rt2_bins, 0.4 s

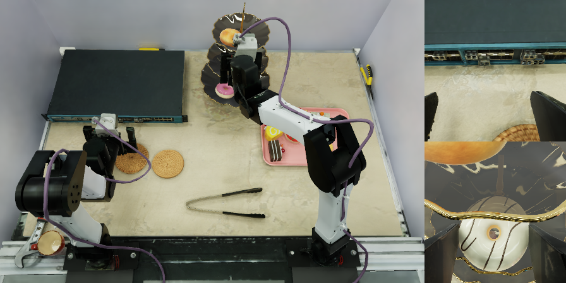R 526 -84 175, 96 1 -29, 1 -100 1, 64. L 369 299 53, 97 -2 -23, -2 -100 -3, 88. Camera -147 16 954, 47 -2 -88, -2 -100 1

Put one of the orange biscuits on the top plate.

0 128 128 128 128 129 128 21 128 128 128 128 128 128 0
